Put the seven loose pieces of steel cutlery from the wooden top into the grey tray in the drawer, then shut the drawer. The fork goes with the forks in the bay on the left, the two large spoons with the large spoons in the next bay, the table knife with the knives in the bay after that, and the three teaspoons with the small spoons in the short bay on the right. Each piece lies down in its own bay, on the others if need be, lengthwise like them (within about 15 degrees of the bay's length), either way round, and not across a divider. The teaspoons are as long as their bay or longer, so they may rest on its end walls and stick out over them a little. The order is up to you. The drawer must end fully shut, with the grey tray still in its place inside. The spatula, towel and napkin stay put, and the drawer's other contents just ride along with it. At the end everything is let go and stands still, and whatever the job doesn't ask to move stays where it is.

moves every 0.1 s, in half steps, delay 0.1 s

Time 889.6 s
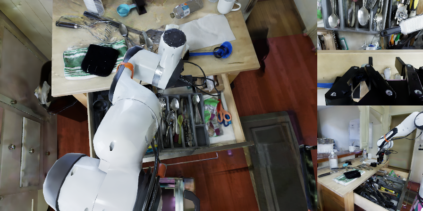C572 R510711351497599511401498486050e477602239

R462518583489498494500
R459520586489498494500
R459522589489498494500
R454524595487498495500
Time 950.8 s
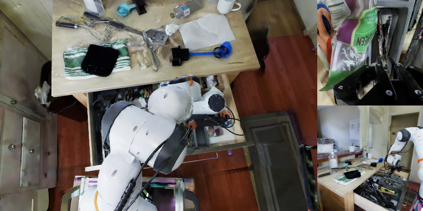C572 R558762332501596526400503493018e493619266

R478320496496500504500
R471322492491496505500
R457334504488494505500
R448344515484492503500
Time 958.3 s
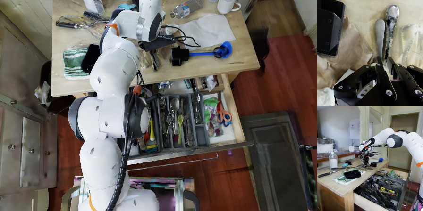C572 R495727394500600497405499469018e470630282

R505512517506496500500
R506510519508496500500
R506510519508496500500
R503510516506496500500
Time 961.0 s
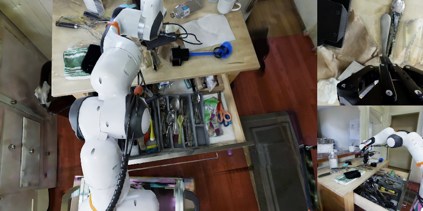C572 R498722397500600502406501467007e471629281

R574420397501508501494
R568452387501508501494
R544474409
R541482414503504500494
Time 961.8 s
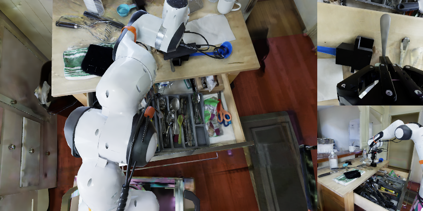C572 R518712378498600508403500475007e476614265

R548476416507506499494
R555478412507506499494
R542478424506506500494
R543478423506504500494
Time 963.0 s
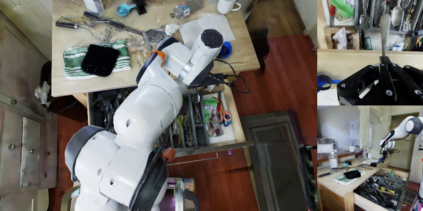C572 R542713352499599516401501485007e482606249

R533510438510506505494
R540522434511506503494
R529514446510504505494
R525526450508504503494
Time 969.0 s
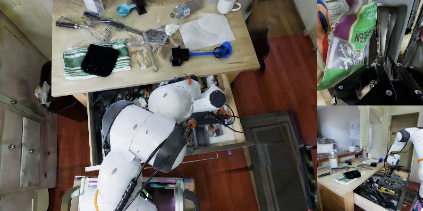C572 R556765332498597523401500490018e494620268

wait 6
R500454500
R500408500
R499364499
R496338496
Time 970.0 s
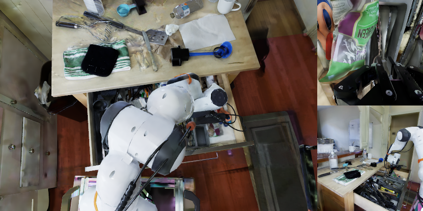C572 R557760333498597523401501489018e493618265

R485330495496502501500
R479334495493500501500
R466344507489498499500
R455354519487498498500
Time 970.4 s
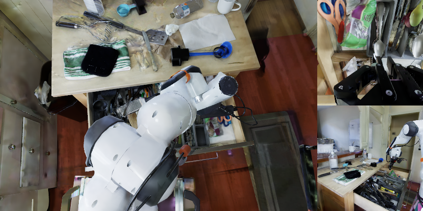C572 R557735334497597522401500487018e487608252

R437376544486498496500
R426394567485498495500
R426430576485498495500
R433458577486498494500
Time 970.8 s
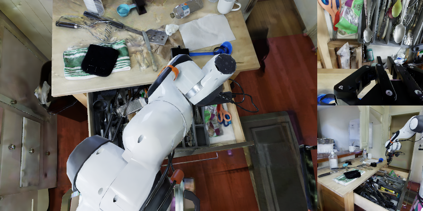C572 R544715341496598517402499483018e483603242

R440480574486500494500
R468494554488502492500
R470504557488502492500
R467512562486500491500
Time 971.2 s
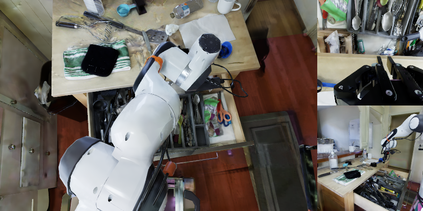C572 R534711349495599514402498481018e481603244

R457514572486500491500
R467514562488500490500
R466514566488500490500
R464516568486500491500
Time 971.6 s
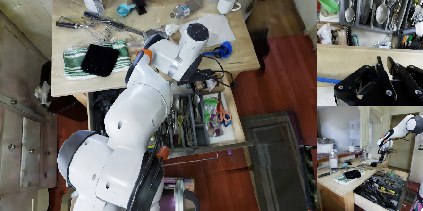C572 R526712356495599511402498478018e479605249

R455514576486500491500
R467514565489502491500
R464516568489502491500
R461518570488502490500
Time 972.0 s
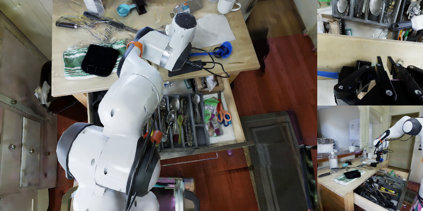C572 R518713363496600507403497476018e477608255

R452516578488500490500
R464516568489500491500
R461518570491502490500
R460520572492502491500
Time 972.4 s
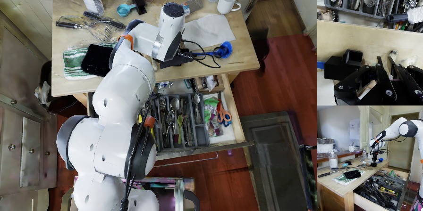C572 R510714371496600504403497475018e475611261

R452518576492504491500
R460518566495504491500
R463518563495504491500
R470518557496504493500
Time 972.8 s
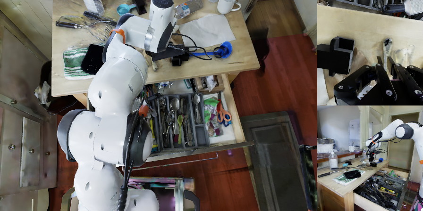C572 R503715378497600502404498474018e473615266

R473516554496504493500
R476516548497504494500
R480516543497506494500
R481516539496506496500
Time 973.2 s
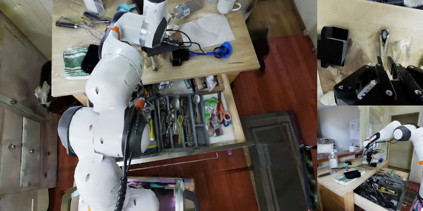C572 R498716383498600501404499473018e471618270

R483514535496506496500
R484514533496506496500
R484514533499506496500
R481516533499506496500
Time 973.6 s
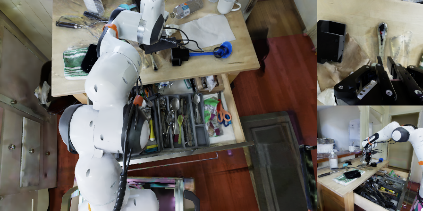C572 R496716386499600501404499474018e471620272

R485516528499504496500
R489514524497504497500
R493514520497504497500
R495514518497506497500
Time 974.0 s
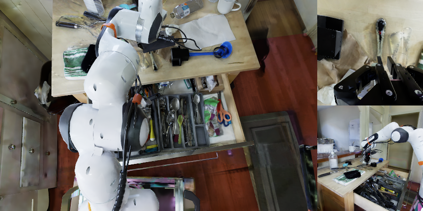C572 R495716388499600501404499473018e470621273

R496514517499506496500
R496514517499506496500
R498512515
R499510511
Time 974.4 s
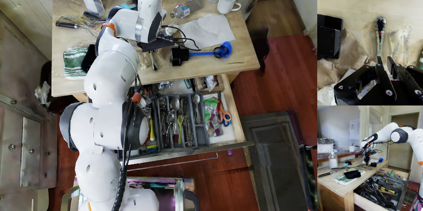C572 R494717389499600501403499475018e470622274

R501504507
R504500502
R506496497
R504494496
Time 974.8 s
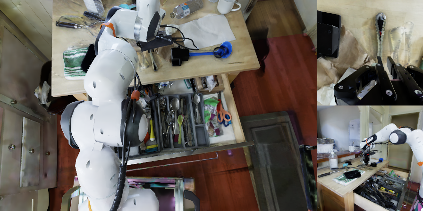C572 R494718390500600500403500476018e469623276

R503496494
R500498494
R499498496
R499498496
R499498496
R500498494
R500498494
R500498494
R500498494
R500500494
R500500494
R499500496
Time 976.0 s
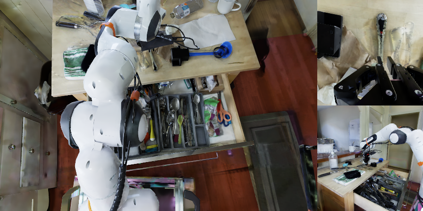C572 R494718390501600500403501476018e469623276

hold
hold
hold
hold
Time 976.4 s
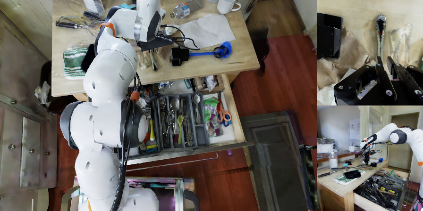C572 R494718390500600500403500476018e469623275

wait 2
R500520503500498500506
R500536503500498500506
R500546503500498500505
R502550509
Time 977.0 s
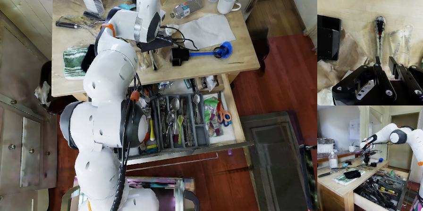C572 R494720388500600499403500476024e469623276

R502548514
R502542517
R503536519506496500500
R503532519506496500500
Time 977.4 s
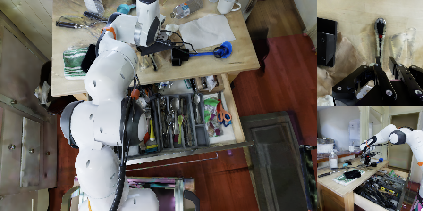C572 R494725387501600498403500476024e469624276

R503530519504496502500
R502530517
R502526520
R502522520504498502500
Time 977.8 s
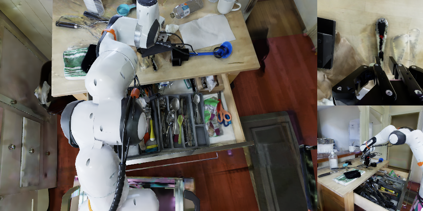C572 R494728387501600498403500475024e469624277

R502518520506498503500
R502514520506498503500
R502512520506498503500
R502512520506498503500
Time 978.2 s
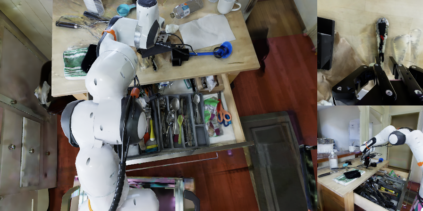C572 R494729387501600498403501474024e469625277

R502512517
R501510513
R501504510
R500500508
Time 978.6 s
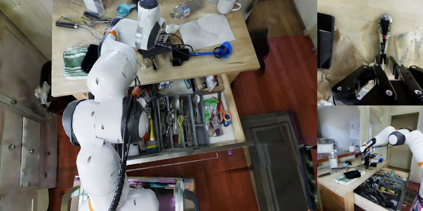C572 R494730389500600500404500474024e469626278

R498496507
R498498504
hold
hold
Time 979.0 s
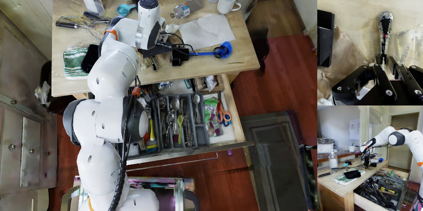C572 R494730390500600500404500474024e469626279

R501500499499500499476
R500498497499500499476
R500498497499502499479
R500498497499502499487
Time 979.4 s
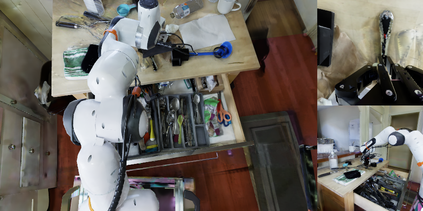C572 R494730390500600500404500473013e469626279

R500498497499502499487
R500498497499502499487
hold
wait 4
R502498496
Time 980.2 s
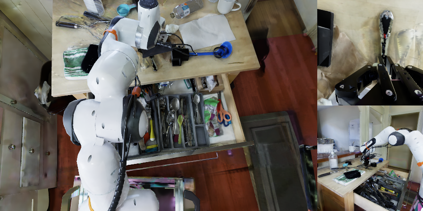C572 R494730390500600500403500474013e469626279

R503498497
R503498497
hold
R504450496
